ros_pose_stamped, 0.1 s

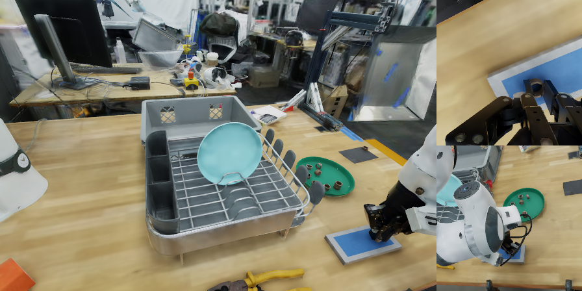R 320 77 32, 1 0 -100, 37 93 1, 19. Camera 125 539 480, 79 -20 -58, -21 -98 5
pose: {position: {x: 0.3200, y: 0.0774, z: 0.0316}, orientation: {x: 0.187, y: 0.982, z: 0.002, w: 0.007}}
gripper: {position: 0.0188}

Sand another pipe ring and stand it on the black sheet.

pose: {position: {x: 0.3142, y: 0.1149, z: 0.0242}, orientation: {x: 0.187, y: 0.982, z: 0.000, w: 0.001}}
gripper: {position: 0.0000}
